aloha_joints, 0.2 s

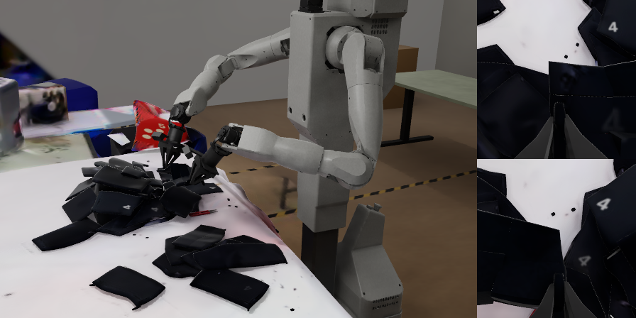R joints -63 -43 86 92 -89 -39 -17, 654 -71 236, 41 39 -83, 58 -81 -9, 9. L joints 14 31 -28 -106 86 47 -51, 606 137 244, 58 -23 -78, -4 -97 26, 9. Torso joints -205. Base. Camera 1033 1757 935, -33 -88 -34, -94 35 0
[0.249, 0.535, -0.490, -1.848, 1.495, 0.812, -0.887, 0.10, -1.093, -0.755, 1.505, 1.601, -1.551, -0.678, -0.297, 0.10, -0.205, 0.000, 0.000, 0.000]

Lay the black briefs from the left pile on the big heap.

[0.327, 0.520, -0.598, -1.806, 1.535, 0.761, -0.899, 0.00, -1.121, -0.790, 1.535, 1.584, -1.552, -0.658, -0.257, 0.00, -0.205, 0.000, 0.000, 0.000]
